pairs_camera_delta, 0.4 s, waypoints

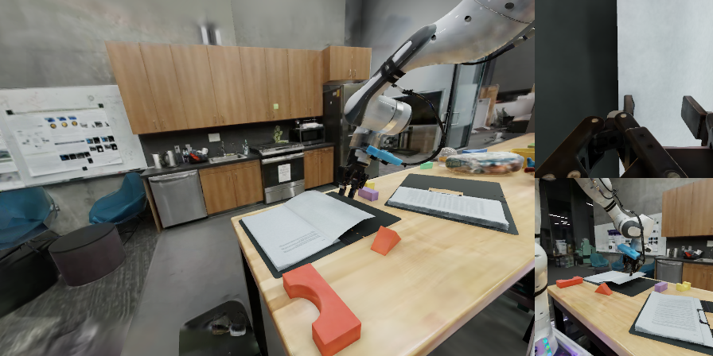R 286 60 662, -28 95 11, -87 -19 -46, 45. Camera 369, -10 -95 -30

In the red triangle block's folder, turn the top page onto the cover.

position x=+40 y=-10 z=+18 rotation rx=+1.3 ry=+0.3 rz=-2.1 grip=-1
